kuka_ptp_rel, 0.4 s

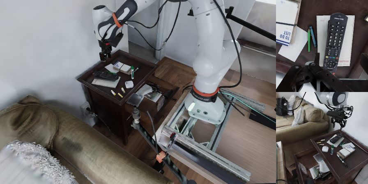R joints -15 31 21 -105 -15 135 -7, 643 56 428, 0 0 -100, -36 93 0, 73. Camera -69 681 1090, 40 -56 -73, -81 -59 0

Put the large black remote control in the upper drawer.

PTP_REL {A1 -0.55, A2 0.24, A3 0.64, A4 0.14, A5 -0.50, A6 -0.12, A7 0.33}
GRIP(73.0)
